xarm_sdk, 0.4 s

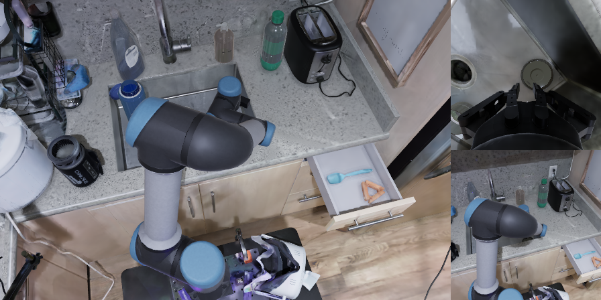R 488 -222 81, 0 0 -100, -70 -71 0, 33. Camera -204 -2 1251, 47 -14 -87, -28 -96 0
arm.set_servo_cartesian([488.4, -221.8, 81.0, -179.9, -0.1, -44.4])
arm.set_gripper_position(325)

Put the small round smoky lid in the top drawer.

arm.set_servo_cartesian([495.6, -205.8, 58.4, -179.7, 0.4, -40.0])
arm.set_gripper_position(321)
